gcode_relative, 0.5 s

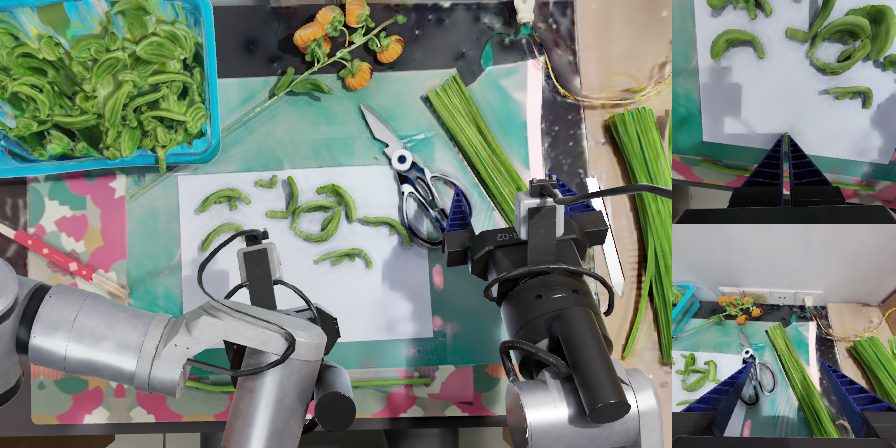R 341 -217 99, 80 12 -59, 14 -99 -1, 103. L 188 31 15, 18 4 -98, 21 -98 0, 8. Camera 252 -32 1020, 5 0 -100, 0 -100 0

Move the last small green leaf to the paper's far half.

T2 G91 G1 X4.8 Y2.1 Z36.2 A0.1 B0.0 C-0.6 S0.0
